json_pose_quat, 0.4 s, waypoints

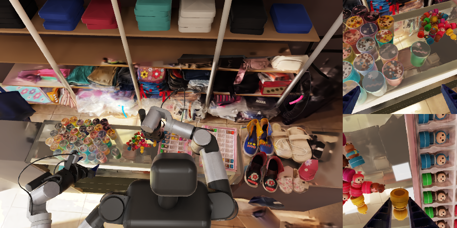R 397 89 72, 10 2 -99, -22 -97 -5, 22. L 238 418 168, 74 -31 -59, -38 -92 1, 103. Camera -134 -30 1221, 54 2 -84, 1 -100 -1
{"right": {"position": [0.397, 0.089, 0.072], "rotation": [0.018, -0.992, 0.112, -0.047], "gripper": 0.022}, "left": {"position": [0.238, 0.418, 0.168], "rotation": [0.093, 0.876, -0.171, 0.441], "gripper": 0.103}}

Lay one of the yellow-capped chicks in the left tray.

{"right": {"position": [0.437, 0.062, 0.079], "rotation": [0.029, -0.946, 0.318, -0.053], "gripper": 0.011}}
